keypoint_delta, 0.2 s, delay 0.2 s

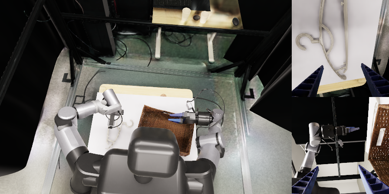R 175 1118 366, -99 1 12, 1 100 -3, 80. L -208 1242 424, -15 99 0, -99 -15 6, 80. Camera 1400, 2 91 41, 100 -2 0

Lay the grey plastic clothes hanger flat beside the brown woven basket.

done
